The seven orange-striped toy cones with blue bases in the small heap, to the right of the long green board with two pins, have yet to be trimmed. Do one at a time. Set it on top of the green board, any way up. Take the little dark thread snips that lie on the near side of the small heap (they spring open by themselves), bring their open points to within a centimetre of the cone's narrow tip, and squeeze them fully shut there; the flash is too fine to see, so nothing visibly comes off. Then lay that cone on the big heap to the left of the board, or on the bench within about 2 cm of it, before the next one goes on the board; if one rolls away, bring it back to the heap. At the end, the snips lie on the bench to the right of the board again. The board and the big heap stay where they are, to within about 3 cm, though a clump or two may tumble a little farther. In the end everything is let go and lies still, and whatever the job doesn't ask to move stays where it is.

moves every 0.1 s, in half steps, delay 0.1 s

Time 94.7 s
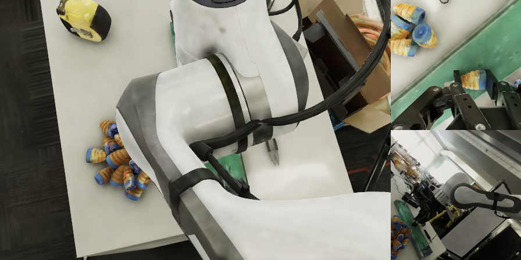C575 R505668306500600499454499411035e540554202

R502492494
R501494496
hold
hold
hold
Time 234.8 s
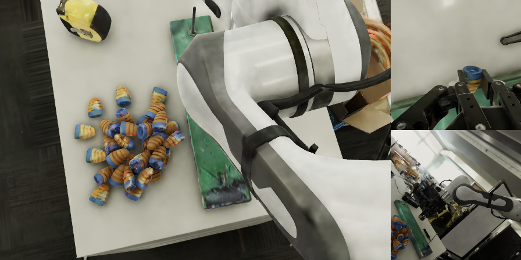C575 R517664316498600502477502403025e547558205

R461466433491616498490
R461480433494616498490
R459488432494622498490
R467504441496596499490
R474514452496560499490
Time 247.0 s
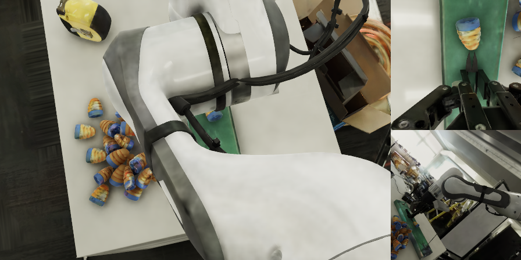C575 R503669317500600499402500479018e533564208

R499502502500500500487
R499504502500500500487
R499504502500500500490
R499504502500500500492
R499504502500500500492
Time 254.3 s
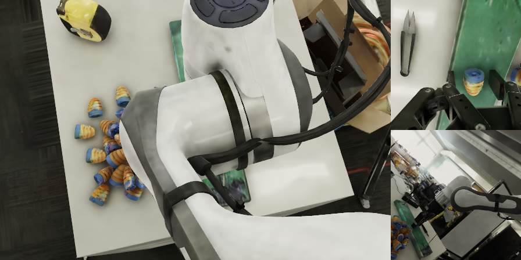C575 R507669303501600500409501458049e537551199

R496494499
R498496496
R499498494
R501498496
R501498496
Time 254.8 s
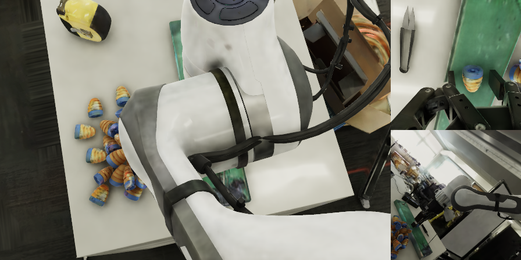C575 R507668304500600501409500458049e537551199

R501498496
R501498496
R501498496
R501498496
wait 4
R500500500500500500460
R500502500500500500460
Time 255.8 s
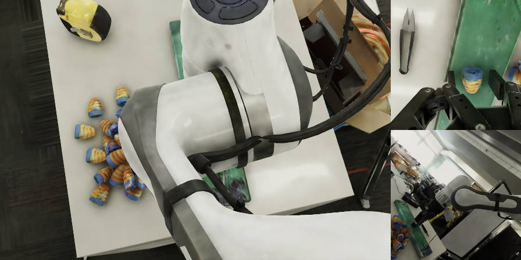C575 R507668303500600500409500458047e537551199

R500502500500500500460
R500502500500500500470
R500488500500500500479
R500474500500500500480
R496436492502498501480
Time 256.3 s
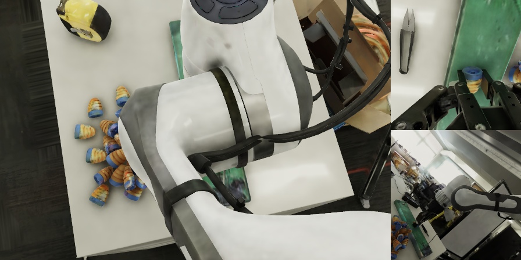C575 R507668303500600500409500458025e537550198

R491402483503498502490
R471386446511494506490
R453382412515490510490
R435414370519486512490
R426444345523486516490
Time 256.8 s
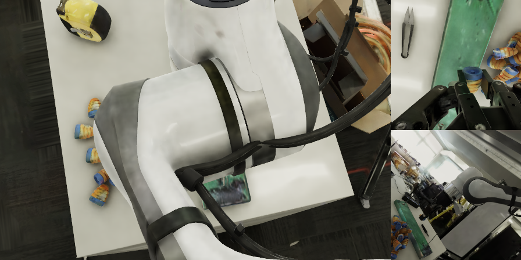C575 R502652300498600504411500454025e537543190

R427480331526486515490
R431506326526488515490
R438540336526488515490
R445566350526488515490
R469588391522492515490
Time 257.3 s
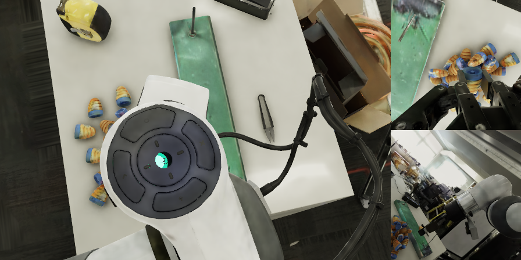C575 R485650273489598516416500445025e537531171

R487600429517496511490
R502582466511502509490
R503564492508504506490
R499550512506504505490
R494544523505504504490
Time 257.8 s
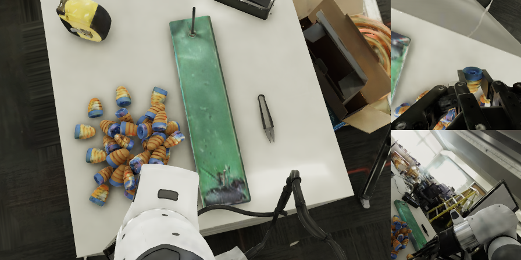C575 R482666260484596521419500441025e535531170

R493536525505504504490
R490530525505506504490
R490522525505506504490
R490516523506506502490
R491512521506506502490
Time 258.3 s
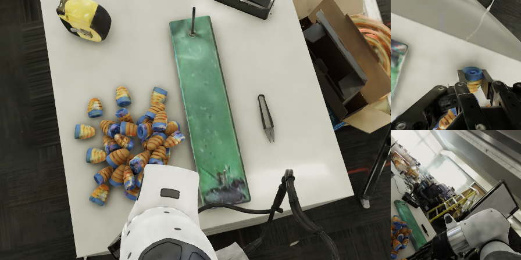C575 R482672261484596521419500441025e534533175

R494510518506506505490
R494506518506506505490
R496504518505506504490
R498502516505506504490
R498500516505506504490
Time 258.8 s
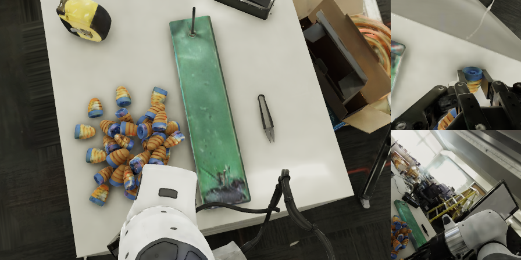C575 R481673262484596521419500441025e534534176

R498500516505506504490
R497502513503504502490
R495502509
R496502505
R496502502
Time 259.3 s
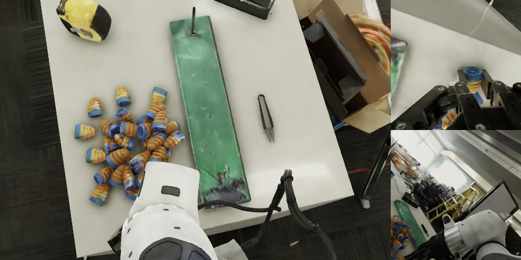C575 R481673264483596523418500443025e533534177

hold
hold
R500500500500500500514
R500500500500500500513
R505486491500500500513
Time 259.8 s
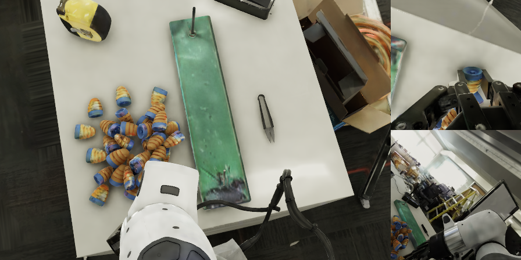C575 R481673264483596524418500443033e533534177

R512474481500500500505
R514434483498502499500
R514398486495504496500
R520360498486512492505
R524334511480518487505
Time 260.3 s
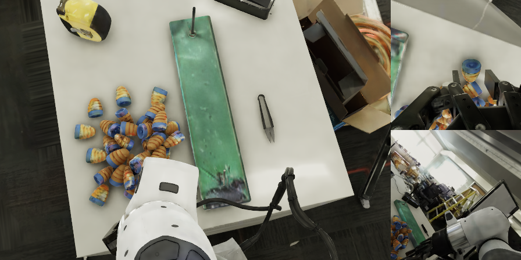C575 R481665265484596523417500445039e534533173

R528334542474522485500
R531348568471526485500
R536386597470526486500
R537422621467526487500
R535464624470520489500
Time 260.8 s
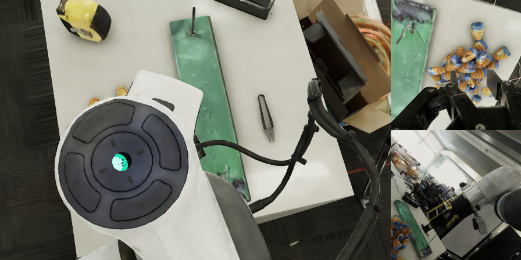C575 R485639276494599513410501457043e536530168

R526492622473516492500
R516508596479510494500
R508510570485506496500
R501502537490502497500
R500494513491500498500
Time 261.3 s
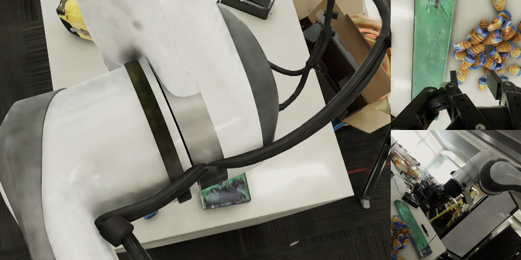C575 R490638295499600503406500465043e534539185

R501488498494500498500
R503486490494500498500
R503488487494500498500
R504490485494500498500
R501492488
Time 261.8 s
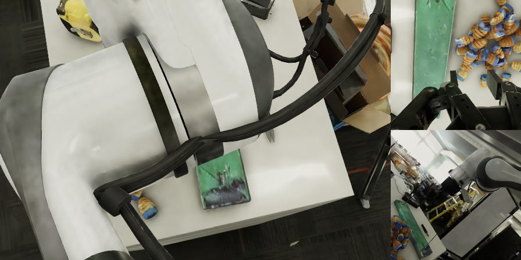C575 R490637297500600501406500465043e534541188

R500494490
R501496493
R501498496
R502498497
R504498498
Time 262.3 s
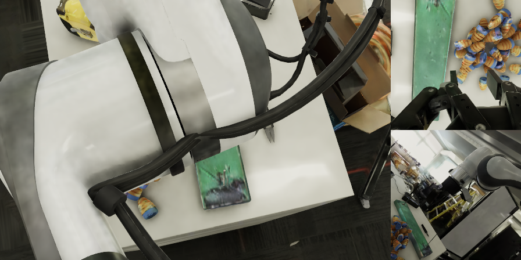C575 R490637296500600500406500465043e534541188

R504498498
hold
hold
hold
hold
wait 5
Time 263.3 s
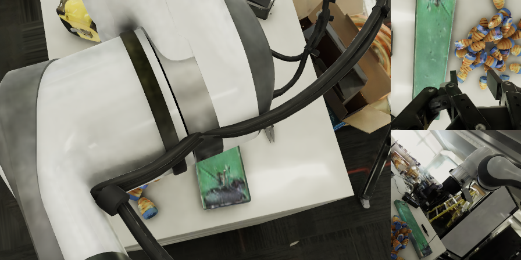C575 R490637296500600500406500465043e534541188

hold
hold
hold
hold
hold
hold
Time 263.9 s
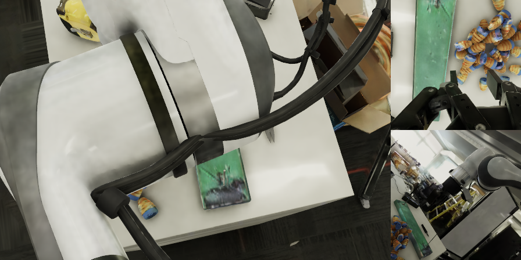C575 R490637295500600499406500465043e534541187

hold
hold
hold
hold
hold
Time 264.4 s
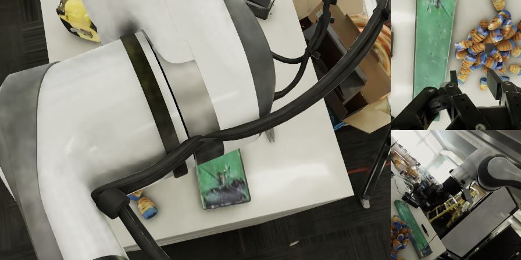C575 R490637295500600499406500465043e534541187

hold
hold
hold
hold
hold
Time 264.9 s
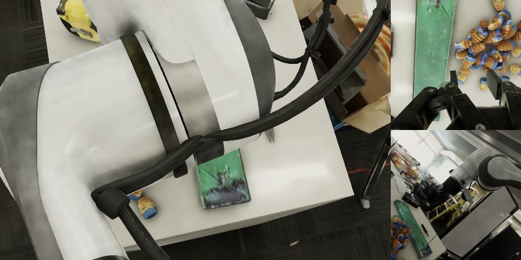C575 R490637295500600499406500465043e534541187

done
